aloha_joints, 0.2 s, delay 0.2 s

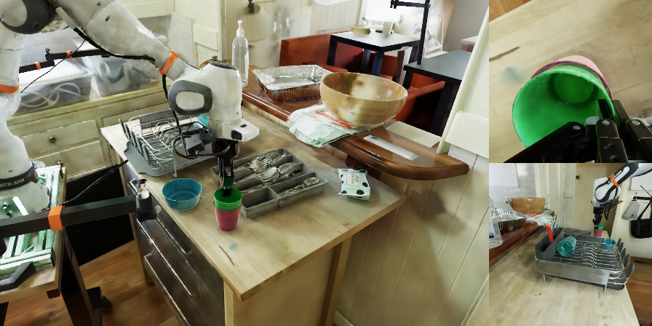R joints -14 26 -14 -106 -1 132 -15, 566 -311 99, -5 -12 -99, 18 98 -13, 3. Camera 314 -1074 684, 32 79 -52, 93 -37 1
[-0.244, 0.449, -0.244, -1.844, -0.025, 2.309, -0.263, 0.04]

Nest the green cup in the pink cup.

[-0.258, 0.456, -0.229, -1.843, -0.019, 2.309, -0.278, 0.36]
